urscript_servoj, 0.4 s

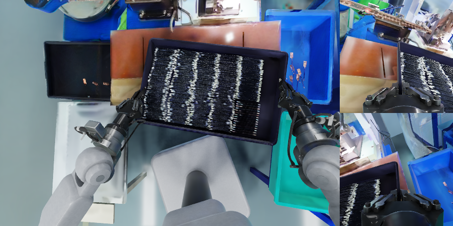R joints -118 55 67 143 87 -22 41, 344 -407 54, 79 -20 -58, -46 -83 -33, 7. L joints 37 -38 17 -125 -86 26 -30, 480 27 54, 66 -57 -50, -46 -82 33, 7. Camera 291 -97 711, 12 10 -99, -33 -94 -13
servoj([-2.0680, 0.9596, 1.1649, 2.4965, 1.5259, -0.3780, 0.7109]) # right
rq_move(234) # right
servoj([0.6414, -0.6586, 0.2905, -2.1877, -1.5025, 0.4456, -0.5283]) # left
rq_move(234) # left

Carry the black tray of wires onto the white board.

servoj([-2.0304, 0.8714, 1.1014, 2.4905, 1.5348, -0.3518, 0.7317]) # right
rq_move(255) # right
servoj([0.6985, -0.5558, 0.2685, -2.2395, -1.5327, 0.3615, -0.5380]) # left
rq_move(255) # left
